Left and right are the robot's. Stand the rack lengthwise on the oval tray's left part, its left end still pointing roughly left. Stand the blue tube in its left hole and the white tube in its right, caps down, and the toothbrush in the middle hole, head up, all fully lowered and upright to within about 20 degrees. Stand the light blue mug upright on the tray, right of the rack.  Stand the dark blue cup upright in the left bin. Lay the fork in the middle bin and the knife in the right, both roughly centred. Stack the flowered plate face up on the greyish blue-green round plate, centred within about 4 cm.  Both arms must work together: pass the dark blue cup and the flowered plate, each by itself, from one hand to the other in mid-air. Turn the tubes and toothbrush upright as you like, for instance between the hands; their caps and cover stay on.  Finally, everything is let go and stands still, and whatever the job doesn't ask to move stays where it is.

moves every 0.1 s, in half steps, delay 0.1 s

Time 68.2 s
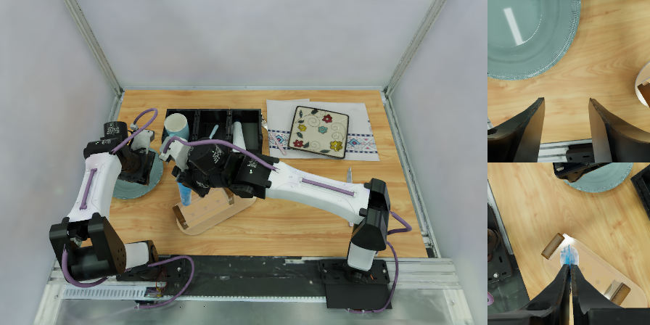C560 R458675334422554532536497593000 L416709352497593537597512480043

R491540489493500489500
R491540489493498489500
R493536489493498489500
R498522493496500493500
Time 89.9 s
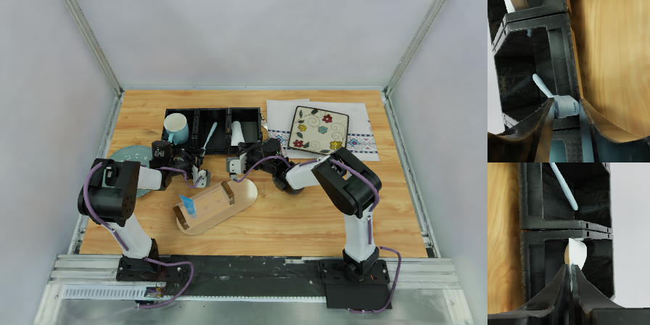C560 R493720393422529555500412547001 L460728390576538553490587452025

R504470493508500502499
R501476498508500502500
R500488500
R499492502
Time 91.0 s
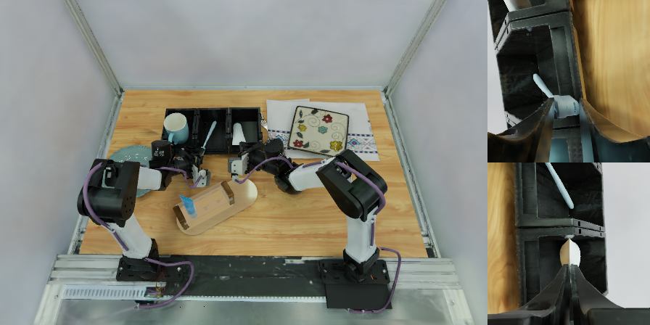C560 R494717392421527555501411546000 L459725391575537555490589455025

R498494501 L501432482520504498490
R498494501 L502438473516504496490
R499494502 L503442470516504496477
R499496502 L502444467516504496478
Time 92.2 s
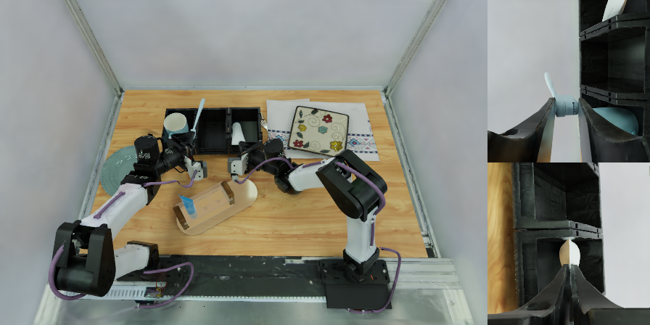C560 R494716392421526555501410544000 L458691382568522570505594466023

L501480429444466472490
L498482430442466472490
L497488428441466474490
L495492427441464474490
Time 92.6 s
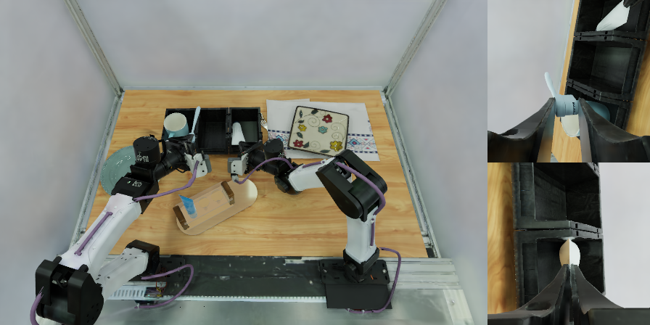C560 R494716392421526555501410544000 L460681373561525575524584452023

L496498425443466474490
L494498423443466474490
L492500424442466476490
L492500422442466476490
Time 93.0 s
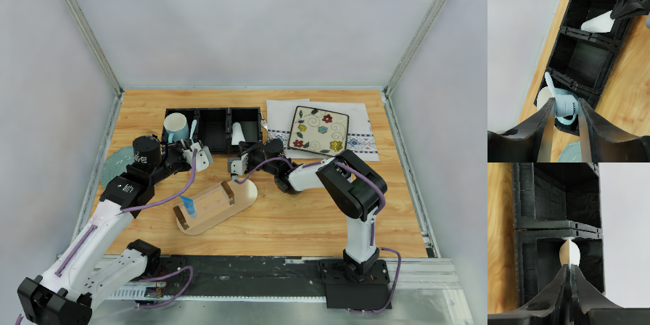C560 R494716392421526555501410544000 L461676363554533577542569441023

L492502422444466477490
L491506420444466479490
L489506419446468479490
L489506419447468482490
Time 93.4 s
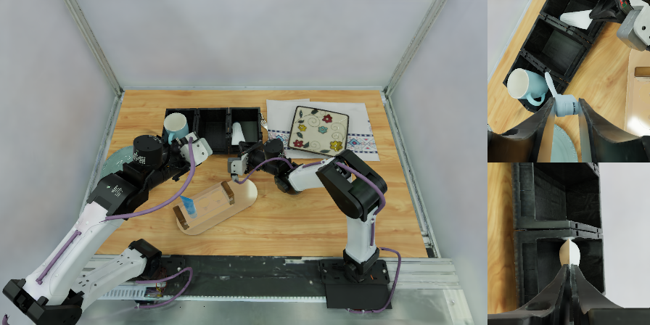C560 R494716392421526555501410544000 L462671353549543576558549435023

L491512426448472484490
L492518431452474487490
L493526441455478490490
L494526446461480492490
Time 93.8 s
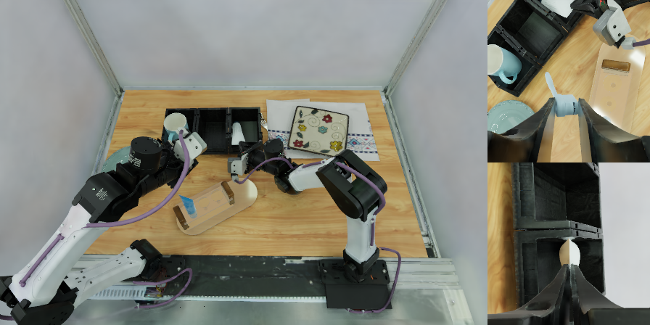C560 R494716392421526555501410544000 L462668343545551573570531435023

L495530455464484495490
L497528461467486498490
L497526468471490499490
L499524470475492501490
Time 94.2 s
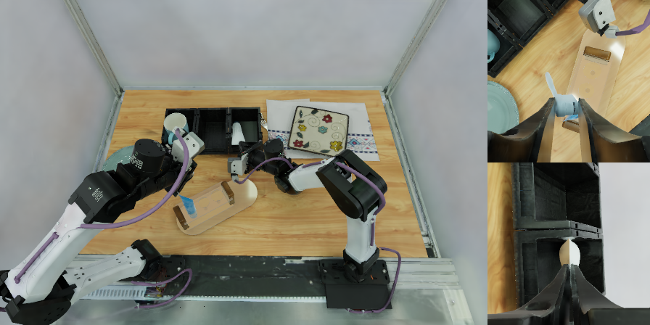C560 R494716392421526555501410544000 L462670338542559569575520437023

L497526474477494501490
L497526474479494502490
L498524479480494502490
L500524481483496501490
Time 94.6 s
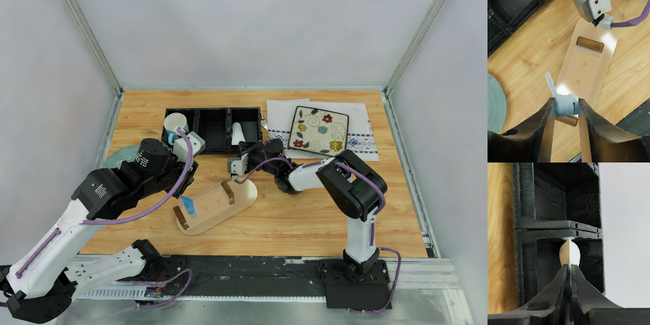C560 R494716392421526555501410544000 L462672336540564566577515438023

L498524485484498504490
L498526487484498504490
L498524487486498504490
L498522487488500505490
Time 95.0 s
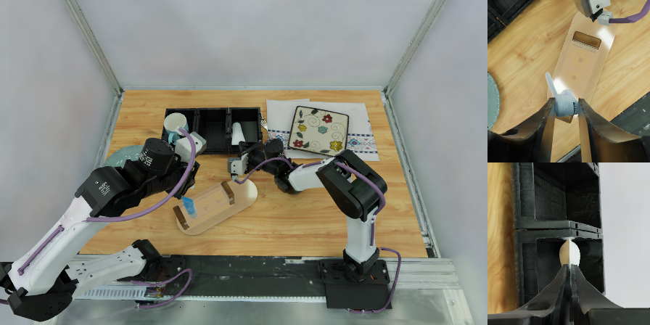C560 R494716392421526555501410544000 L463673336538567564579513440023

L498518487489502503490
L495518488491502503490
L497518489491502503490
L498518487491504503490
L497516489493502504490
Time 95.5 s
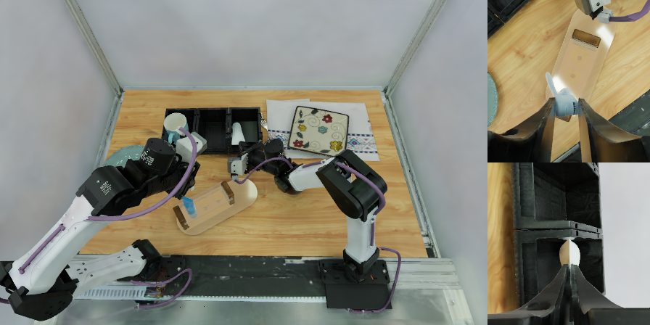C560 R494716392421526555501410544000 L463674335538568563579512440022

L499514491493502504490
L499512496
L501508496
L501504498
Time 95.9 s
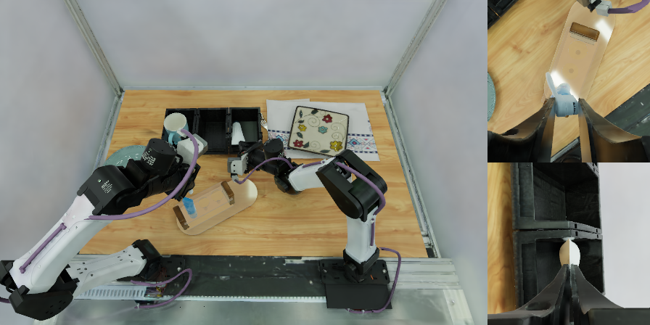C560 R494716392421526555501410544000 L463676334537570561578511439022

hold
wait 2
L505498497498502493490
L509496492493506488490
L514492490489508480490
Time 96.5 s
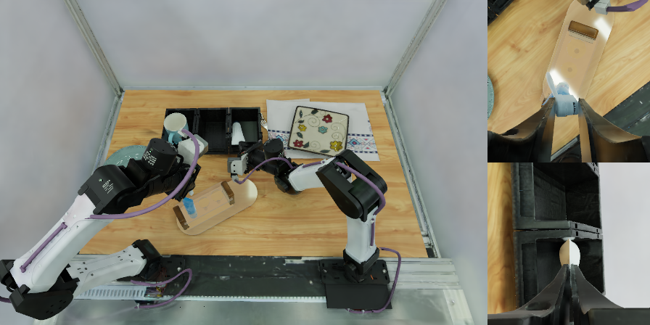C560 R494716392421526555501410544000 L463676334538571560578510438022

L517488486487510475490
L514486490489510474490
L511486493491508476490
L507486498494506479490
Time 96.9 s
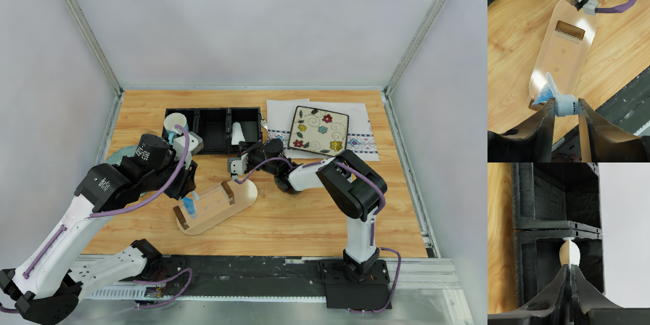C560 R494716392421526555501410544000 L463675333546571554579496439022

L506490500496506484490
L507492498499506489490
L507494498502508492490
L507494498504508495490
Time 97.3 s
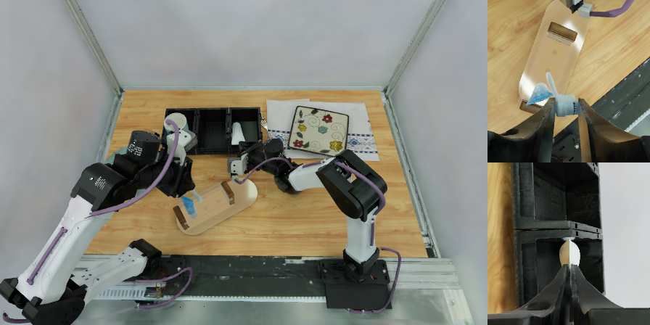C560 R494716392421526555501410544000 L463675333549570552579489439022

L504494501505506497490
L504494501507506498490
L503494503506506500490
L503494503506504500490
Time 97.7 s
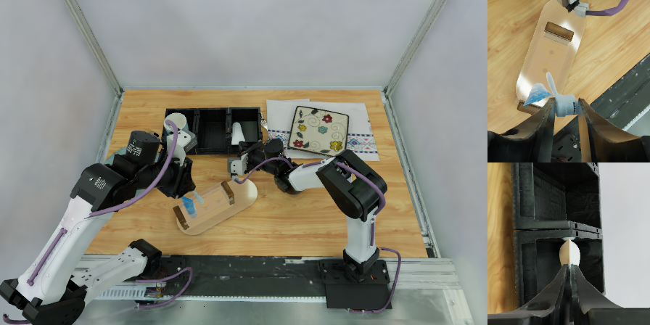C560 R494716392421526555501410544000 L463675332551569551578488438022

L505494506
L505494506
L503496503
hold
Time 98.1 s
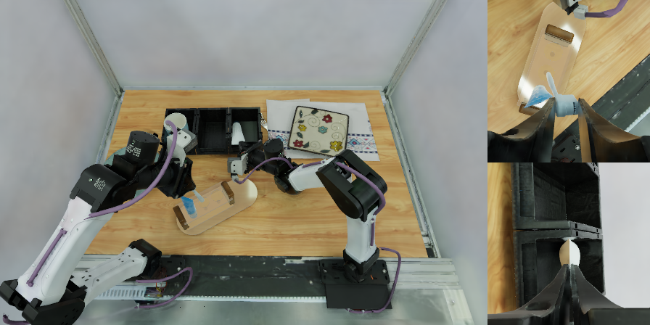C560 R494716392421526555501410544000 L464674333551568552577489437022

hold
hold
hold
hold
L501504504498500501490
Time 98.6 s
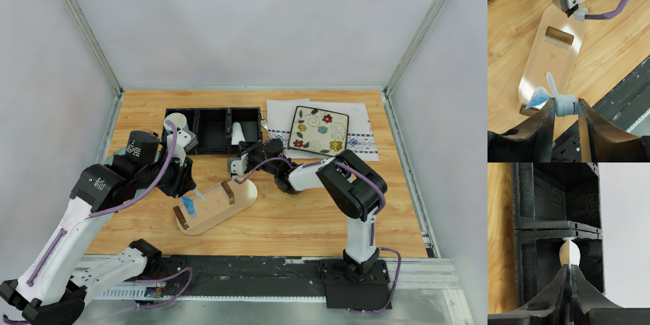C560 R494716392421526555501410544000 L464674333551568552577490437022

L501508509495500503490
L502512513493500504490
L505510512493500504490
L505510510495500503490
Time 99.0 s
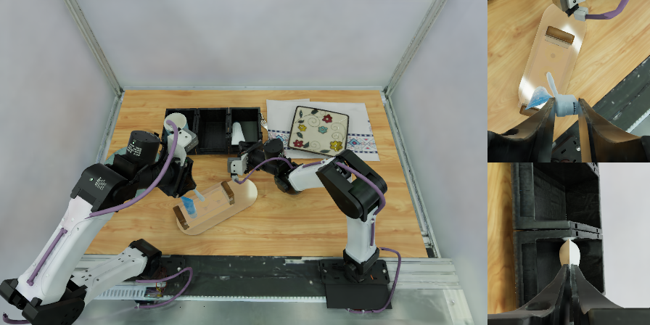C560 R494716392421526555501410544000 L464675333551569551577490437022

L504512507495500503490
L504514507
L500510506
L500516506496500501490
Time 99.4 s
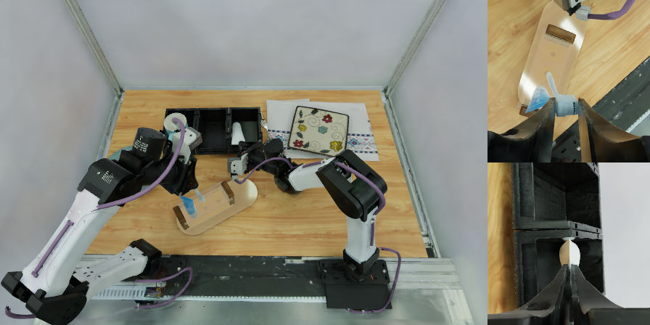C560 R494716392421526555501410544000 L465676335550571550577489438022

L500520506
L502524507495500503490
L504526507493500502490
L504522507495500503490
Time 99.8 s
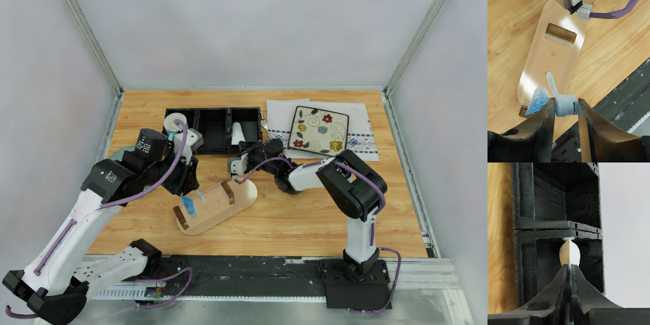C560 R494716392421526555501410544000 L465679335549572549577489438022

L504522507495500503490
L504524507493500502490
L502526507493500502490
L502526507493500502490
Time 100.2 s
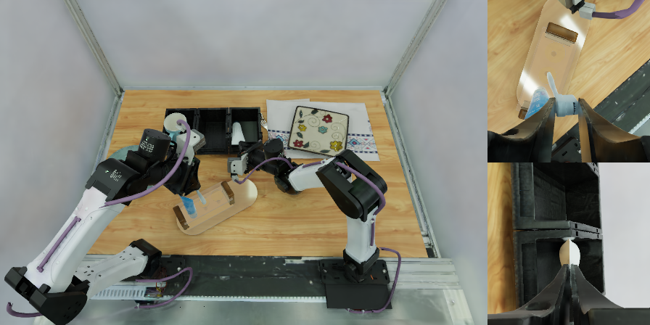C560 R494716392421526555501410544000 L466681336549573548578489438022

L503526505495500503490
L503524505
L503524505
L501524504495500503490
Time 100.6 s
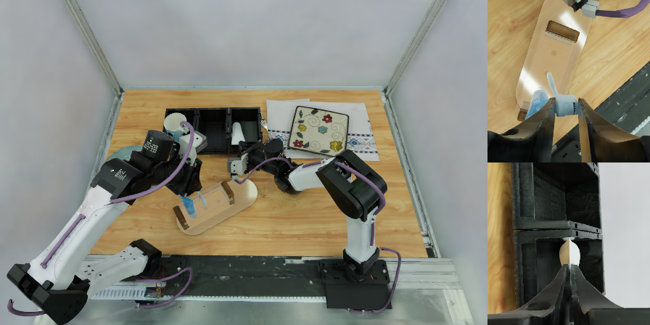C560 R494716392421526555501410544000 L466684336548574547578489438022

L500524506
L501518504
L499516504
L499510502
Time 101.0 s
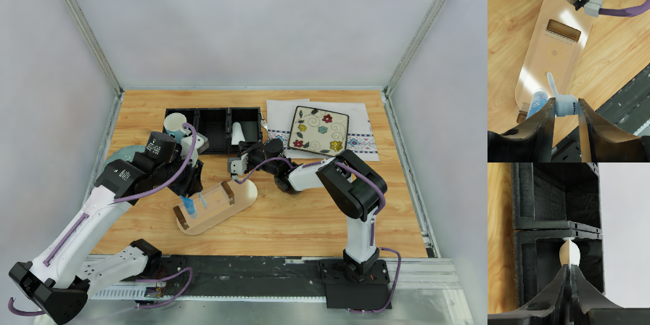C560 R494716392421526555501410544000 L466686337548574547578489438022

L499508504
L499510502
L498510501
L498508499
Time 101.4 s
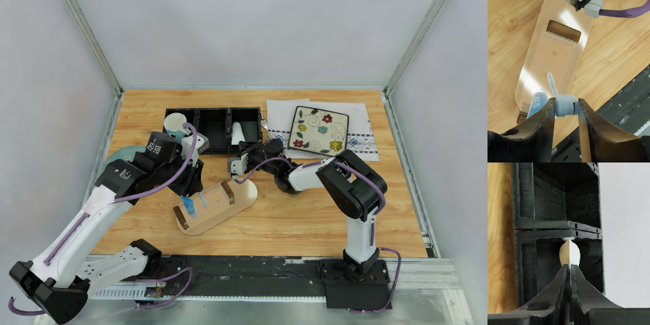C560 R494716392421526555501410544000 L466687337548575546578489438022

L499506498
hold
hold
hold
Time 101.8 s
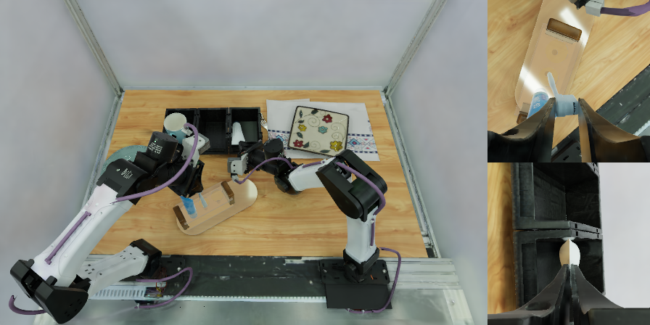C560 R494716392421526555501410544000 L466687337547575546578489438022

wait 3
L498500501498498499490
L495502503
L495502503
hold
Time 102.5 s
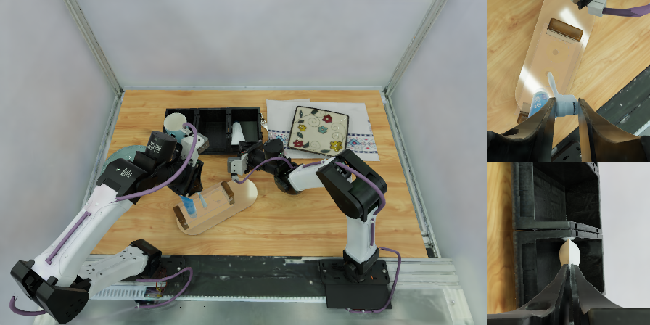C560 R494716392421526555501410544000 L466687337547575546578488439022

L501506502497500503490
L504510507494500505490
L505512510493500504490
L505508510494500505490
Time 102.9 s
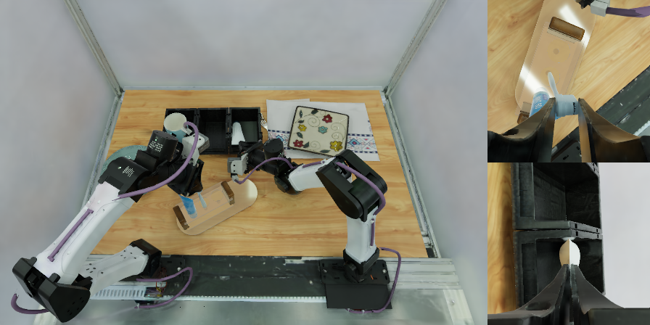C560 R494716392421526555501410544000 L466689338546578544578488439022

L505504510495500503490
L507500512497500503490
L508500515497500503490
L507496512
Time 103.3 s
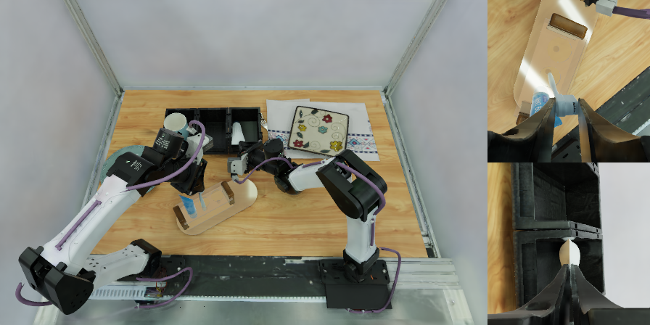C560 R494716392421526555501410544000 L467691339544580541579487440022

L503502509
L500500500
L500500500
hold
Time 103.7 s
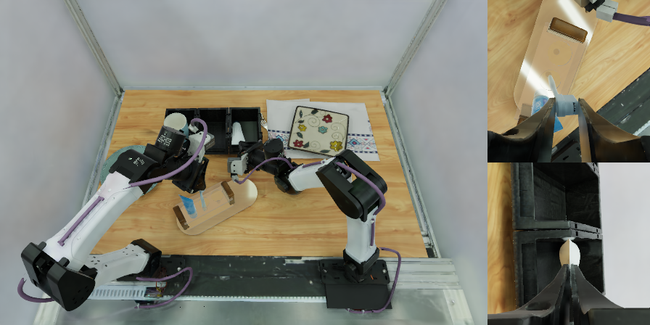C560 R494716392421526555501410544000 L467691340544580541579487439022

hold
L497494497502500499490
L494488492506500495490
L496488499505498497490
L499490504
L505492512500498500490
L505494516
L504492514
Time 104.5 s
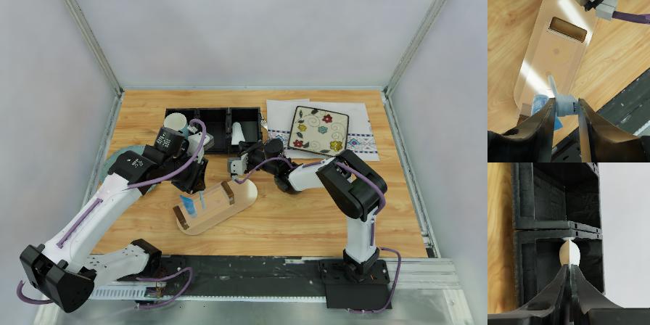C560 R494716392421526555501410544000 L467692340544580541579487439022

L501490511
L500490506
L500490506
L500490506
L500490506
L500490506
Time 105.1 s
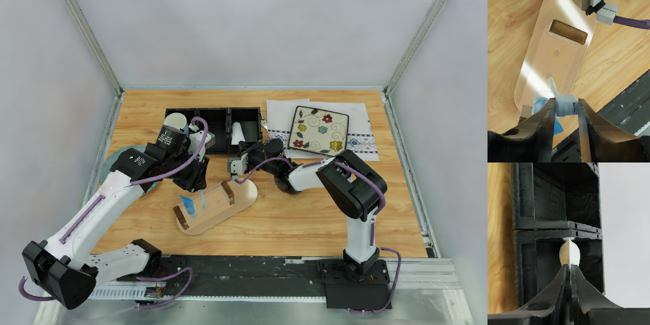C560 R494716392421526555501410544000 L468692341544580540579487440022

L501490504
L499490504
L498492501
L498496501
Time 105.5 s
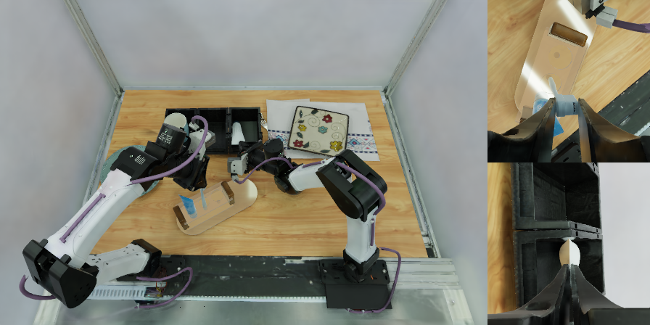C560 R494716392421526555501410544000 L468691342545579541579487440022

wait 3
L498500501
L499500504
L500504506498500501490
L504506507495500503490
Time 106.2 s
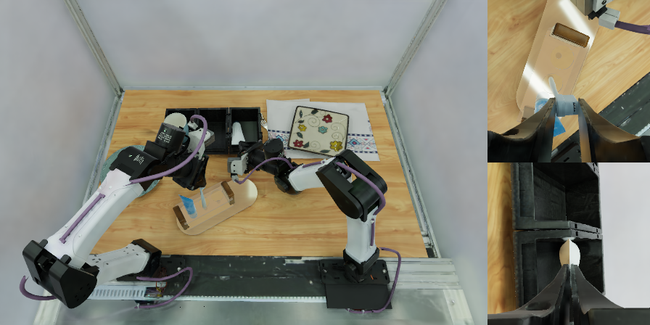C560 R494716392421526555501410544000 L467690342544579542579487440022

L505512510493500504490
L507518511493500504490
L506520508493500504490
L508518509493500504490
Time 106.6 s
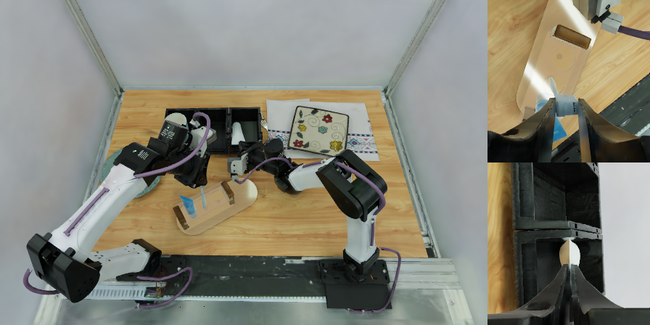C560 R494716392421526555501410544000 L468692343543581540580487441022

L508516509493500504490
L503512503498500501490
L500510492504502499490
L498506485509502497490
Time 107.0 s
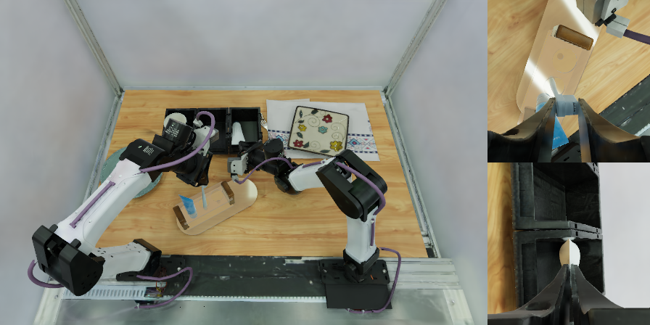C560 R494716392421526555501410544000 L469693345541583538580487441022

L497508482509502497490
L496512484509500497490
L498518485509502497490
L499520483509502497490
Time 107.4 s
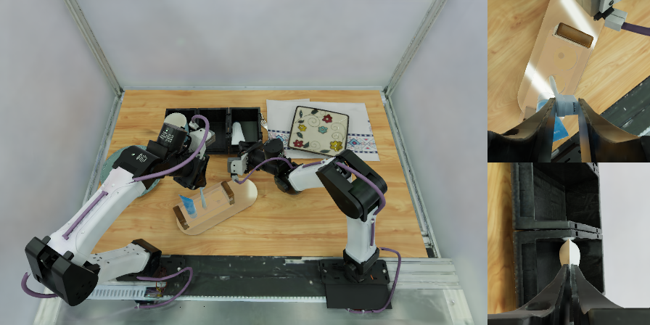C560 R494716392421526555501410544000 L467693342543580542580488441022

L501518484509502497490
L501516484511502497490
L501518484511502497490
L501520484511502497490
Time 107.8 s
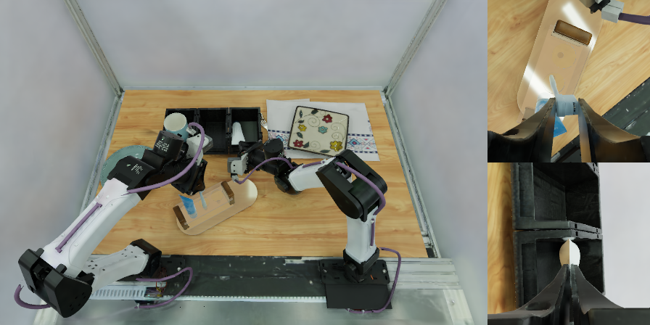C560 R494716392421526555501410544000 L467693340545577546579490439022

L501520490507500498490
L504522495
L504522499
L506522500
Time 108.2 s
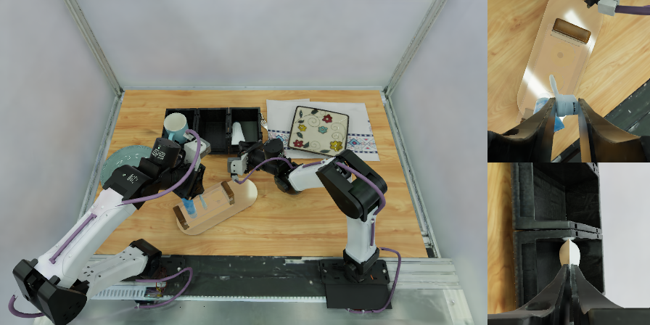C560 R494716392421526555501410544000 L466693339546574548579491439022

L504522499
L504522499
L505522497
L503522497
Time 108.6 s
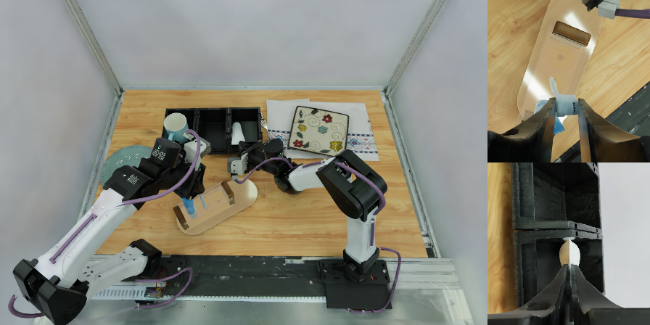C560 R494716392421526555501410544000 L467693339547573549579491439022

L500500500500500500490
L500500500
hold
hold
